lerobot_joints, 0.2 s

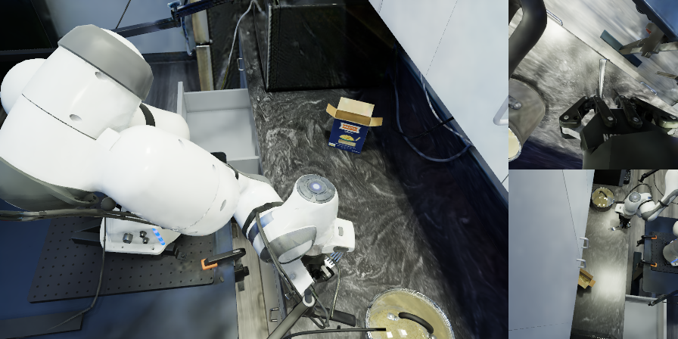R joints -103 36 61 -148 -72 151 -10, 371 -185 31, 7 1 -100, -51 86 -3, 34. Camera 189 -567 869, 8 66 -75, 99 -13 0
{"j1.pos": -102.5, "j2.pos": 35.8, "j3.pos": 61.4, "j4.pos": -148.2, "j5.pos": -72.2, "j6.pos": 150.9, "j7.pos": -10.1, "grip.pos": 39}

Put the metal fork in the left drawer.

{"j1.pos": -99.2, "j2.pos": 39.1, "j3.pos": 57.7, "j4.pos": -145.7, "j5.pos": -74.9, "j6.pos": 151.7, "j7.pos": -9.3, "grip.pos": 40}
